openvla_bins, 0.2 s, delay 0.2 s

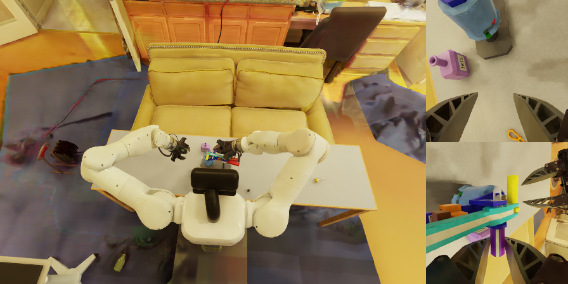R 18 43 1264, -68 15 72, -67 -53 -52, 15. L -162 74 1309, 42 36 83, -45 88 -15, 44. Camera 1500, 0 -49 -87

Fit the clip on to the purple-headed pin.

128 128 128 128 128 128 0 111 128 141 112 102 91 133
